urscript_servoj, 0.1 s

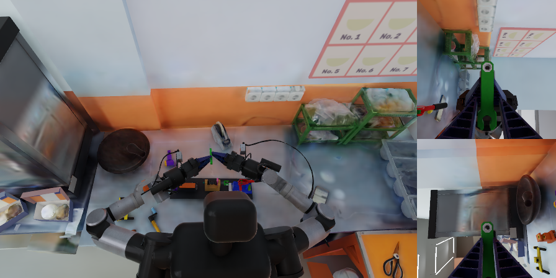R joints -33 -58 31 -115 -125 15 -63, 445 -8 303, 53 85 0, 0 0 -100, 15. L joints -36 70 -42 -123 41 -4 -27, 420 11 305, 54 -84 0, 2 2 100, 30. Camera -100 49 1320, 53 -3 -85, -5 -100 1
servoj([-0.5796, -1.0079, 0.5327, -2.0154, -2.1903, 0.2536, -1.1008]) # right
rq_move(217) # right
servoj([-0.6339, 1.2144, -0.7351, -2.1521, 0.7077, -0.0754, -0.4737]) # left
rq_move(181) # left

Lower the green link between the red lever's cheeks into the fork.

rq_move(255) # right
servoj([-0.6454, 1.2046, -0.7461, -2.1389, 0.7060, -0.0755, -0.4718]) # left
rq_move(255) # left
